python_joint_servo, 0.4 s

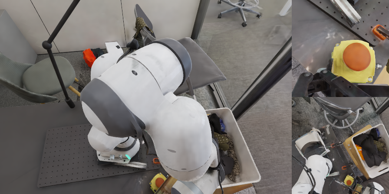R joints -34 7 -16 -153 1 125 -3, 159 -192 180, -37 45 -81, 76 65 2, 88. Camera 76 -287 1028, 5 56 -83, 100 -9 0
arm.servo_j([-0.596, 0.118, -0.283, -2.662, 0.025, 2.177, -0.053])
arm.gripper.move(0.088)

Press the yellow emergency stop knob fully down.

arm.servo_j([-0.523, -0.164, -0.218, -2.799, -0.283, 2.128, -0.178])
arm.gripper.move(0.048)
